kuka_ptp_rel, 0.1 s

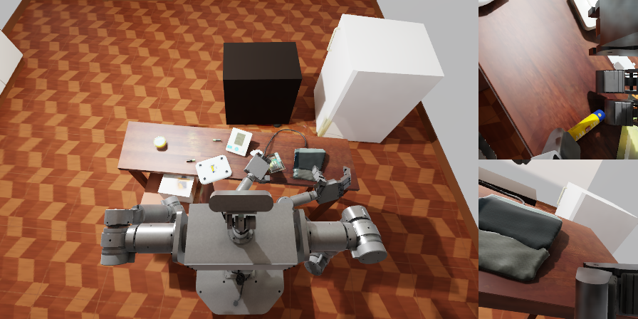R joints -111 104 -141 105 51 117 128, 361 -437 116, 94 -2 -35, 12 95 27, 123, tips -60 -29 152, -103 -170 146, -78 -189 142, -6 -90 64. L joints -108 -114 -34 43 -71 29 -96, 425 -108 18, 7 7 -99, 99 -14 6, 34, tips -57 86 125, -63 132 123, -34 141 123, -11 105 32. Camera -151 7 1247, 46 -1 -89, -1 -100 0

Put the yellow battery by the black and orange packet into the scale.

R: GRIP(123.1)
L: PTP_REL {A1 3.04, A2 -0.22, A3 -1.69, A4 3.67, A5 -1.86, A6 1.16, A7 6.33}
L: GRIP(32.3)
